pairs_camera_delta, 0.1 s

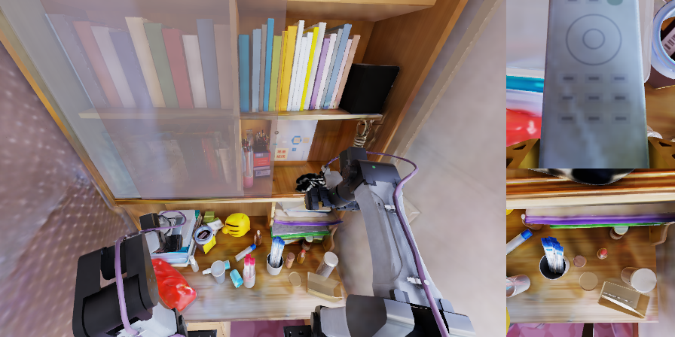R 243 123 555, -5 45 89, 100 2 5, 93. L -357 325 708, -11 40 91, 99 -5 15, 51. Camera 896, 2 -82 -57

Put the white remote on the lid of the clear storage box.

R: position x=+0 y=+0 z=+0 | L: position x=-68 y=-39 z=+16 rotation rx=+6.0 ry=+6.9 rz=+3.6 grip=-42
